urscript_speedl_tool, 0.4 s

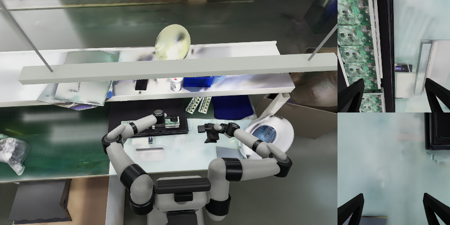R 227 1172 498, -42 91 -1, -5 -1 100, 74. L -59 1162 569, 1 100 -1, 6 -1 -100, 78. Camera 1323, 0 87 50, 100 0 0

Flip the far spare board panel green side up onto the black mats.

speedl(in_tool([0.000, 0.000, 0.000, 0.00, 0.00, 0.00]), a=5) # right
rq_move(44) # right
speedl(in_tool([-0.024, 0.120, 0.003, 0.00, 0.00, 0.00]), a=5) # left
rq_move(29) # left
